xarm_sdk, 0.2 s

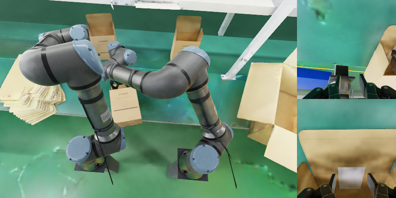R 415 163 24, -45 -13 -88, 27 -96 1, 63. L 416 343 118, -68 -18 -71, 26 -97 0, 40. Camera -120 -22 955, 47 1 -88, 7 -100 2
right.set_servo_cartesian([415.3, 163.4, 24.1, 179.4, 28.0, 15.3])
right.set_gripper_position(608)
left.set_servo_cartesian([415.7, 343.2, 117.6, -179.9, 44.8, 15.0])
left.set_gripper_position(388)

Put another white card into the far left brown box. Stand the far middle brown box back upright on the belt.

right.set_servo_cartesian([426.6, 165.9, 30.1, 179.4, 27.6, 15.3])
left.set_servo_cartesian([415.6, 343.2, 117.3, -180.0, 44.8, 14.9])
left.set_gripper_position(393)
